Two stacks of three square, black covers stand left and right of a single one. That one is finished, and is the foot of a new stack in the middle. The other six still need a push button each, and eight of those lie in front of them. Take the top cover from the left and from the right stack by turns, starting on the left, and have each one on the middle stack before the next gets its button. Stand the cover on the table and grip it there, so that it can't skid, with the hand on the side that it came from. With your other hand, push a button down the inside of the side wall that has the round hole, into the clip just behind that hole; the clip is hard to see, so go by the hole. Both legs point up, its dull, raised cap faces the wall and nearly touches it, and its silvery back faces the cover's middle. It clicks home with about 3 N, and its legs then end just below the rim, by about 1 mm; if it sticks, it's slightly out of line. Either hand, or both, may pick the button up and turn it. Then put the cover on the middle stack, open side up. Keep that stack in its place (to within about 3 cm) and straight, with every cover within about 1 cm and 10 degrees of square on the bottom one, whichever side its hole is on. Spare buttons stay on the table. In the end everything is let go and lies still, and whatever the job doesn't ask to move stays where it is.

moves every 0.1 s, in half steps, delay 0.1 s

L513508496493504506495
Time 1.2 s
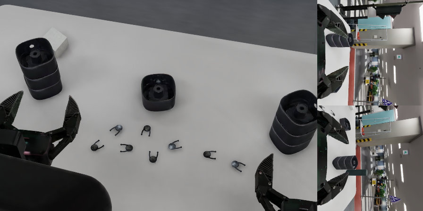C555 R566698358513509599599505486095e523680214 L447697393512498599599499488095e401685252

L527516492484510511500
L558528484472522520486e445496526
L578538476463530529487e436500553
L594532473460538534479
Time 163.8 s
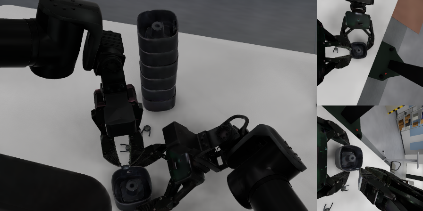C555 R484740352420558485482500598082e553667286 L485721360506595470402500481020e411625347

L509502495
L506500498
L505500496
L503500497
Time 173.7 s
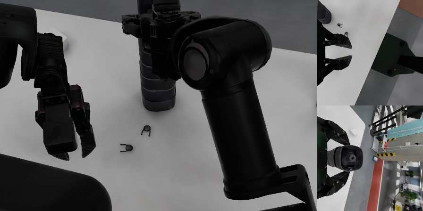C555 R501676420494557582600500508082e538661301 L460715361503599488402500480026e383618342

R499508498
R499510498e529490500
R500510500e534486501
R509510502
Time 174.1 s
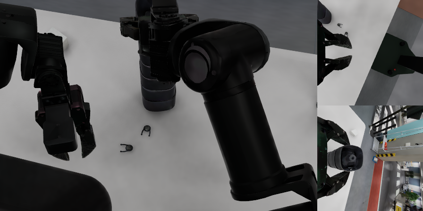C555 R501677420494557582600500508082e540661300 L460715361503599488402500480026e383618342

R502508499
R500506500
R499506498e513494501
R499506498e511494501
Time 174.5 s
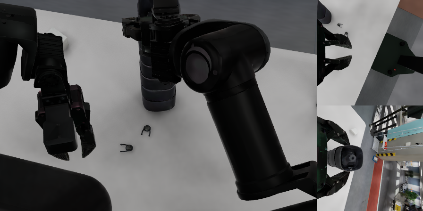C555 R501677420493557582600501508082e542660300 L460715361503599488402500480026e383618342

R502508499
R500506500
R499506498
R499506498
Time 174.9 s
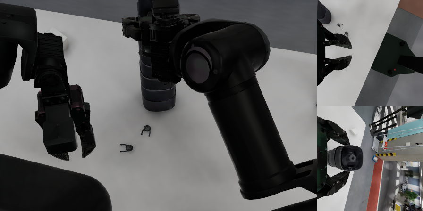C555 R501678420494557582600500508082e543659301 L460715361503599488402500480026e383618342

R499506498
R500500500
hold
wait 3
R500500500500500500514
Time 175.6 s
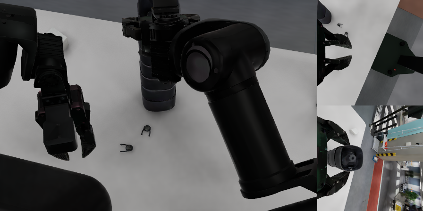C555 R501678420494558582600500508082e543659301 L460715361503599488402500480026e383618342

R500500500500500500513
R500500500500500500511
R501496502502500499506
hold
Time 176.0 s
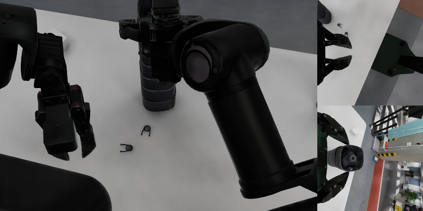C555 R501678420494558581600499508094e543659301 L460715361503599488402500480026e383618342

hold
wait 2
R501490489
R502484479
R506468457
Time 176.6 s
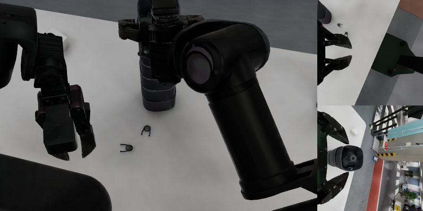C555 R501677419494557582600499508094e544659300 L460715361503599488402500480026e383618342

R512456438e532504481
R532460429501492502500e564500467
R558472425502488499500
R581486425501486498500
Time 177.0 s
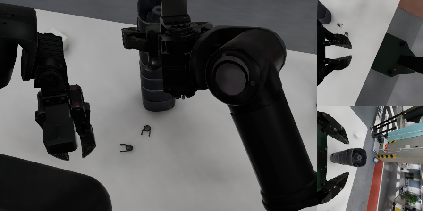C555 R507669404489558581599500513094e554660293 L460715361503599488402500480026e383618342

R585496424500482500500
R572500444499488498500
R550500463501492498500e564478449
R517500481e538482473
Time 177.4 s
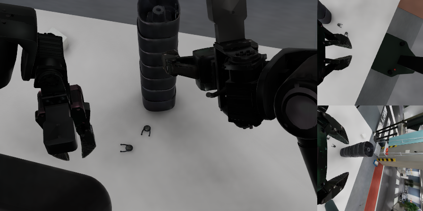C555 R520668392480557580597500524094e568659282 L460715361503599488402500480026e383618342

R510504493
R495504497
hold
hold
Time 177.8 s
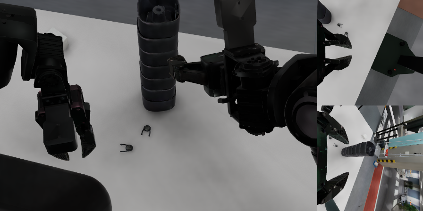C555 R521669391481557580597500524094e572657279 L460715361503599488402500480026e383618342

hold
hold
hold
hold
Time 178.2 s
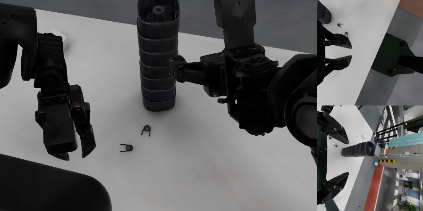C555 R521669391481557580597500524094e572657279 L460715361503599488402500480026e383618342

hold
hold
hold
hold
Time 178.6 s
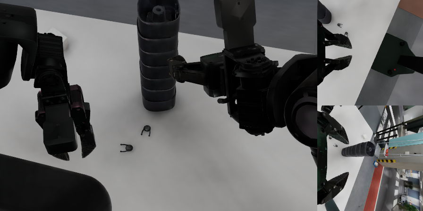C555 R521669391481557580597500524094e572657279 L460715361503599488402500480026e383618342

hold
hold
hold
